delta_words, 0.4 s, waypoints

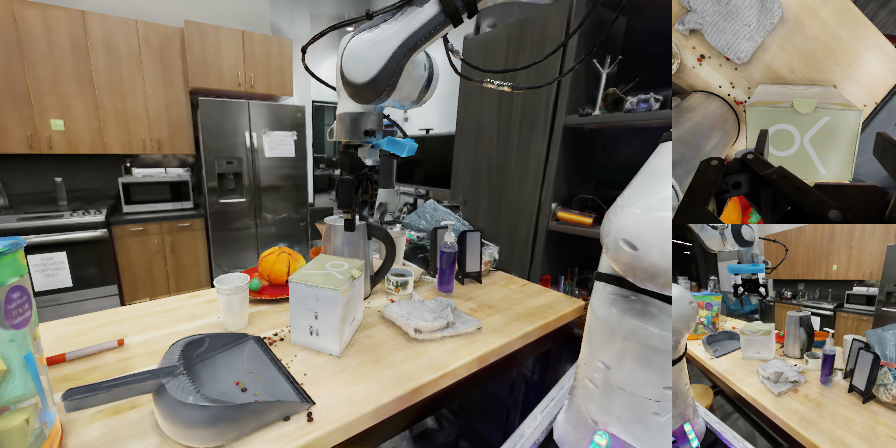R 43 153 596, 0 100 0, -38 0 -93, 88. Camera 408, 0 24 97, 100 0 0

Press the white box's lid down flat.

done
